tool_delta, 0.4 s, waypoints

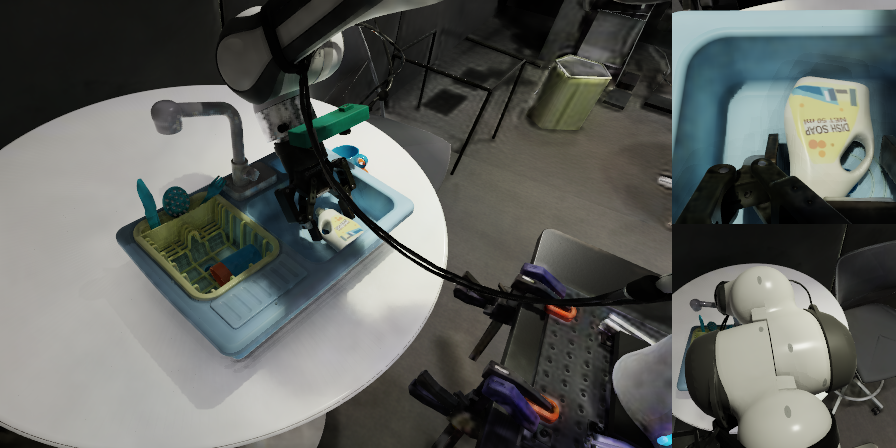R 47 492 490, 46 77 -45, -69 -1 -72, 71. Camera 547, 7 70 71, 99 -10 0

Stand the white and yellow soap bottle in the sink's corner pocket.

R502499498501500501450
